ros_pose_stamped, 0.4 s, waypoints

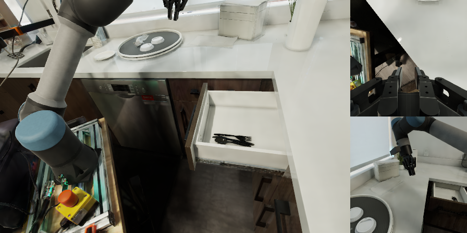R 546 -417 228, -31 28 -91, 47 -78 -40, 23. Camera -351 -446 420, 73 10 -67, -1 -99 -16
pose: {position: {x: 0.5456, y: -0.4166, z: 0.2283}, orientation: {x: -0.938, y: -0.274, z: 0.114, w: 0.182}}
gripper: {position: 0.0230}

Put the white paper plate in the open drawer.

pose: {position: {x: 0.5664, y: -0.3119, z: 0.2787}, orientation: {x: -0.942, y: -0.216, z: 0.181, w: 0.181}}
gripper: {position: 0.0234}
